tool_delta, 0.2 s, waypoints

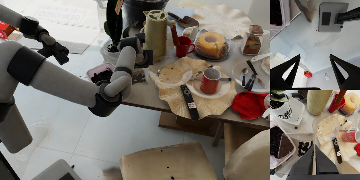R 44 811 912, 21 82 53, 98 -19 -8, 3. L -368 845 943, -1 100 -1, -71 -1 -70, 89. Camera 990, 0 73 68, 100 0 0

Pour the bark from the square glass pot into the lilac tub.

R521472497490497473497
